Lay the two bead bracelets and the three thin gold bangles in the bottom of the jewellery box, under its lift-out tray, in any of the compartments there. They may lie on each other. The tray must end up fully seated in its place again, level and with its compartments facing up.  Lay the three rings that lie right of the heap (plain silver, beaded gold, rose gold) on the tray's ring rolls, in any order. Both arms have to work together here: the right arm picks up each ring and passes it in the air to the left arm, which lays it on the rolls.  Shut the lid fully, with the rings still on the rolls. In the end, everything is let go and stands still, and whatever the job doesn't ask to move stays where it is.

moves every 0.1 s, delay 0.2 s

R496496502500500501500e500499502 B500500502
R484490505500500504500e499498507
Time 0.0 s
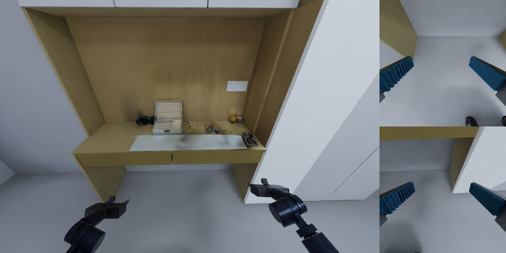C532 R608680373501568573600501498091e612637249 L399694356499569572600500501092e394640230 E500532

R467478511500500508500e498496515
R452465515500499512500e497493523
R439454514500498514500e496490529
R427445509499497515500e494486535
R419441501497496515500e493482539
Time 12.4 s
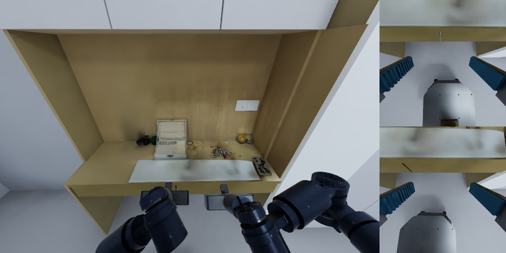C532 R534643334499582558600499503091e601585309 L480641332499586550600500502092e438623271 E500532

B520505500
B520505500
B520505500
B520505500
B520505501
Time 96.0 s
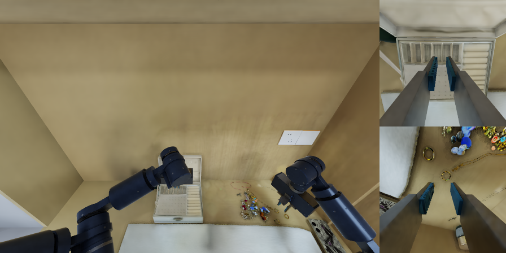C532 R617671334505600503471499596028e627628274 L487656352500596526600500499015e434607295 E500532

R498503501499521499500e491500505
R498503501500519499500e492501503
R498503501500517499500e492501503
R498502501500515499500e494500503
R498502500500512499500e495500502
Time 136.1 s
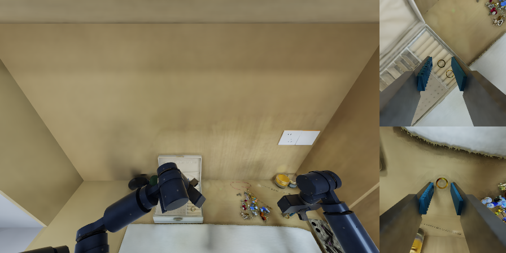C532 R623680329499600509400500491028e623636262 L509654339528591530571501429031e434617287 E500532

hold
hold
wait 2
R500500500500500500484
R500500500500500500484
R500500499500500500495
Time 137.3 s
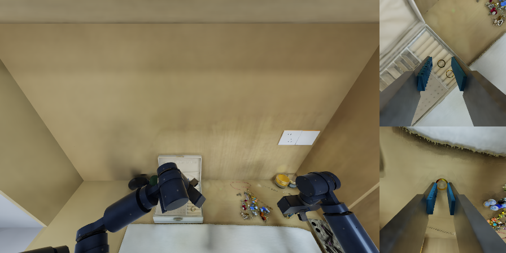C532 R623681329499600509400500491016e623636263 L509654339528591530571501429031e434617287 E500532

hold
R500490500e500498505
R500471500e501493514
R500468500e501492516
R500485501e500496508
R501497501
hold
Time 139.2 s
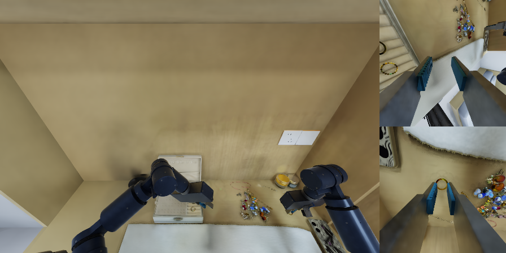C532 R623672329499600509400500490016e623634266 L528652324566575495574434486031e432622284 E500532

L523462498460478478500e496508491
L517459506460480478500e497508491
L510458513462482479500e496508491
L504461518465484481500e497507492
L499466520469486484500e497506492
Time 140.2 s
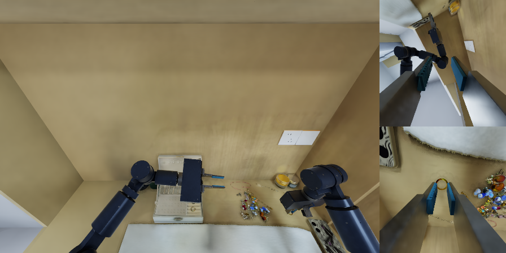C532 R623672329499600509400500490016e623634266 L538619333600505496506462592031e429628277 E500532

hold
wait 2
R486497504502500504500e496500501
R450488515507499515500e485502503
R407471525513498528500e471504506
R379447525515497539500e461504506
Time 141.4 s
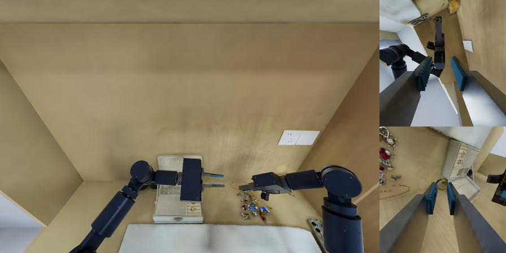C532 R552628336422555531438426474016e600636269 L538619334600504496505463593031e429628276 E500532

R487480493502498507500e492499499
R498496499
hold
hold
hold
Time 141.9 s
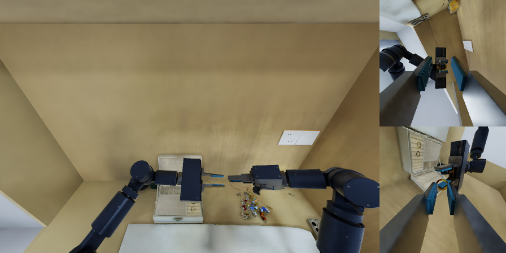C532 R543614333413540530452418469016e593636269 L538619334600504496505463593031e429628276 E500532

L505498498e503499499
L516493496e510497499
L518492496e511496500
L509495498e505498500
L502499499
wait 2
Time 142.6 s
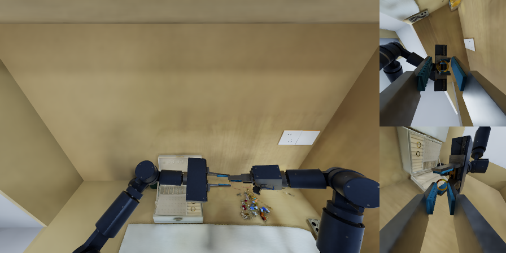C532 R543614333413539530452418469016e593636269 L543616332600504496505463593031e432627276 E500532

hold
L500500500500500500481
L500500500500500500481
L500499501500500500494
hold
hold
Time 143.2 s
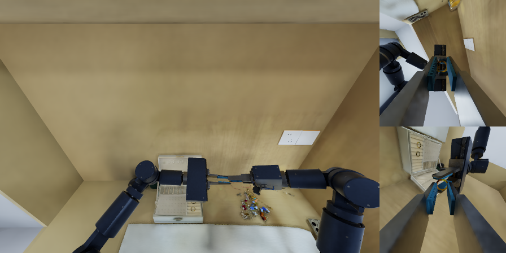C532 R543614333413539530452418469016e593636269 L543616332600504496505463593016e432627276 E500532

hold
L500500500500500500506
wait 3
R501500499500500500529
R502499499500500500529
R502499499500500500513
R502499499
R502499500
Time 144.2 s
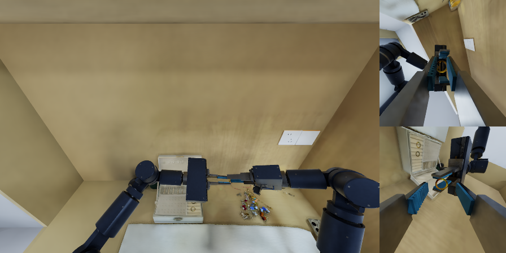C532 R543613333413539530453418469045e593636269 L543616332600504496505463593016e432627276 E500532

R502499500
R502499499
R502499499
R502499499
R503499499
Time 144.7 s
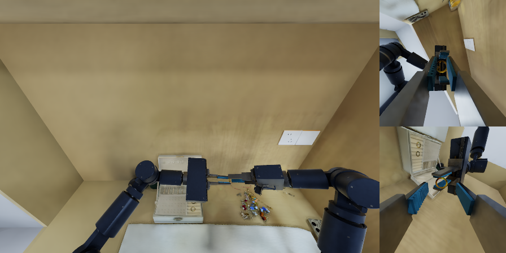C532 R544613332413539530453418469045e593636269 L543616332600504496505463593016e432627276 E500532

R503499499
hold
hold
hold
hold
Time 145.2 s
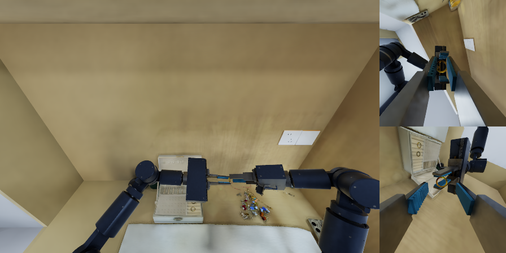C532 R545613332413539530453418469045e594635270 L543616332600504496505463593016e432627277 E500532

L500502498502500501500e500500499
L502508495508502504500e500499501
L503515491515505508500e500496505
L502523488521507511500e500495507
L500529487527510514500e499494508
L497535488532513516500e499492511
L492539492535515518500e499492511
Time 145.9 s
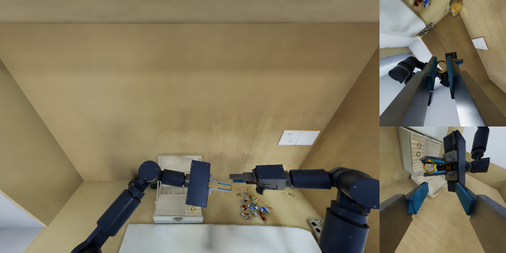C532 R545613332413539530453418469045e594635270 L544626327597523490523438575016e432625279 E500532

L485540497537517520500e500491511
L479540503538519521500e500490511
L474537510538520522500e500490512
L470532517537521523500e500489512
L466526523535521523500e500489512
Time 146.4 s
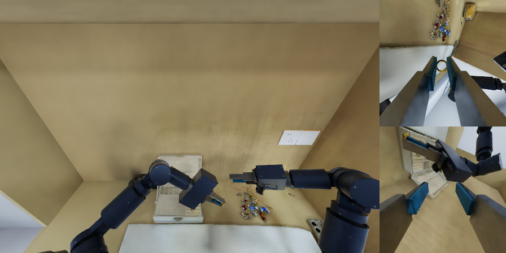C532 R545613332413539530453418469045e594635270 L536648326576565492565425504016e432620285 E500532

L465519527532521523500e500490510
L465512528529520522500e500490510
L468505527525517520500e499492508
L471501525521514519500e500492507
L477497522517512516500e501493506
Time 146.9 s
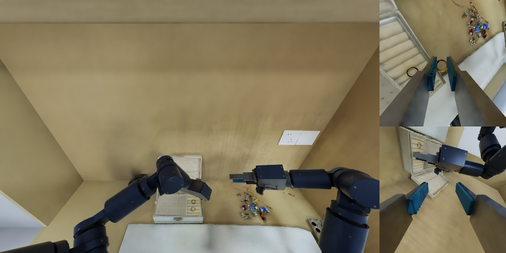C532 R545613332413539530453418469045e594635270 L517658340543589516577473442016e432615290 E500532

L483495516512509511500e500495504
L490497509506504506500e500498502
L496500504502501502500e500499501
L500499501
hold
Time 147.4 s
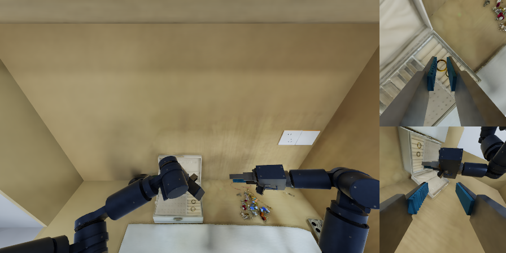C532 R545613332413539530453418469045e594635270 L509657347529591528571499429016e432613292 E500532

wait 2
L500509500e499503498
L500525500e497509494
L500527500e497509494
L500513500e499504497
L500502500
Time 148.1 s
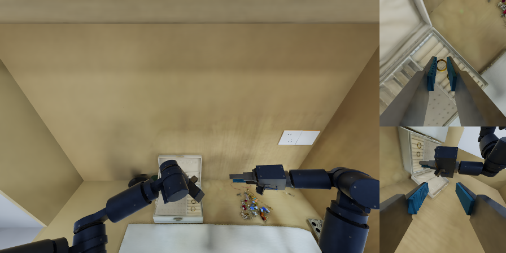C532 R545613332413539530453418469045e594635270 L509664348530591529571499429016e431614291 E500532

hold
hold
hold
L500500500500500500515
L500499500500500500515
hold
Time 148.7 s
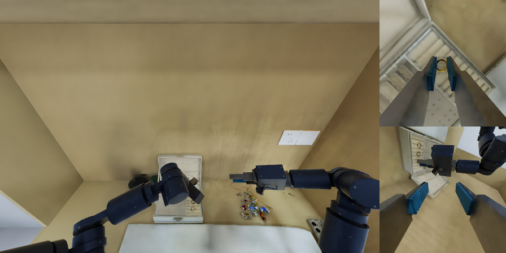C532 R545613332413539530453418469045e594635270 L509665348529591529571500429027e431615291 E500532

hold
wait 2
L501495497e501499500
L500485488e502501498
L498473477e503502496
L494464469500501501500e504503495
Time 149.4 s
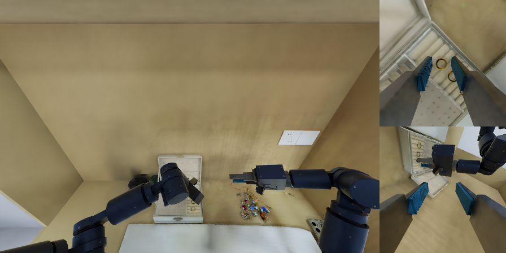C532 R545613332413539530453418469045e594635270 L509662346529591529571500429031e431616290 E500532

L488458464e506503495
L482458463e505504494
L478462465e504504494
L476469469e504504494
L479478476500499499500e503503495
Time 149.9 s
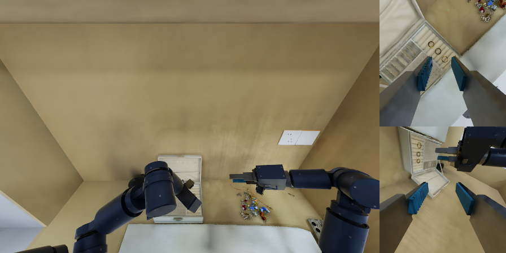C532 R545613332413539530453418469045e594635270 L501641327528591529570501428031e433617288 E500532

L486488486e501502497
L494496495e501500499
hold
hold
hold
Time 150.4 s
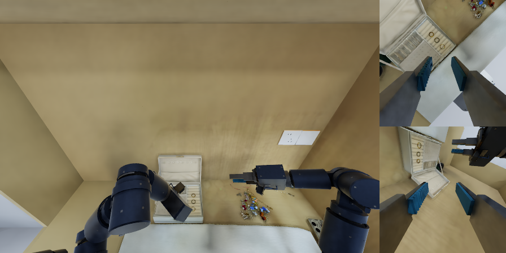C532 R545613332413539530453418469045e594635270 L495634320529591529570500429031e434619286 E500532

hold
R499500501498500501500e499500500
R497500505494502504500e498500499
R494501509490505507500e497501497
R491502513485507510500e495502496
R490504517480509513500e493501496
R488506520476510515500e492501495
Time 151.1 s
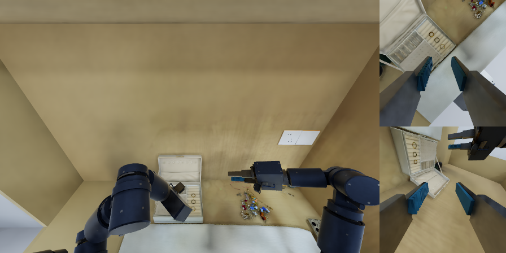C532 R542613336411535530459410485045e593636269 L495634320529591529570500429031e434619286 E500532

R487509523473511517500e491502494
R487512525470512519500e491502493
R487515526468512520500e490502493
R487519526467512520500e489501493
R486523526466512520500e489501492
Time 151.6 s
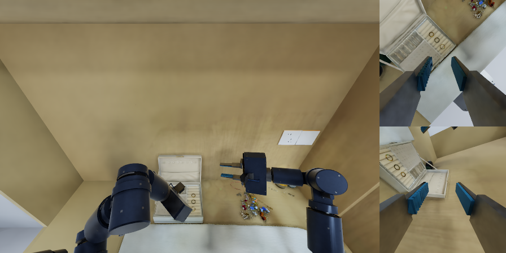C532 R536618349409522535494409542045e588637266 L495634320529591529570500429031e434619286 E500532

R486527524466512520500e489501492
R487530521466511520500e489501491
R487532519467511520500e490501492
R487533517469511518500e490500492
R487533513471509516500e491500494
